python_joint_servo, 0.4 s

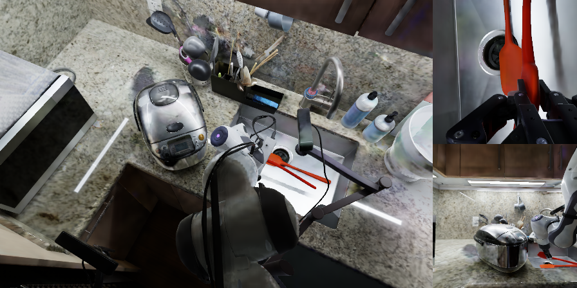R joints -6 48 -30 -110 -27 155 -20, 475 -416 -34, -21 -49 -84, -33 85 -41, 15. Camera 245 -1 1008, 34 -27 -90, -62 -78 0
arm.servo_j([-0.100, 0.834, -0.519, -1.921, -0.469, 2.701, -0.343])
arm.gripper.move(0.015)

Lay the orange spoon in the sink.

arm.servo_j([-0.119, 0.903, -0.507, -1.873, -0.471, 2.684, -0.349])
arm.gripper.move(0.000)
